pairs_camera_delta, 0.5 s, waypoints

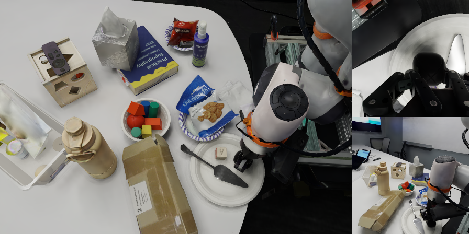R 202 127 769, -1 46 89, -59 72 -37, 38. Camera 776, 1 -46 -89

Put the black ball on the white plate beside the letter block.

position x=+0 y=+0 z=+0 rotation rx=-0.1 ry=+0.0 rz=+0.0 grip=+30
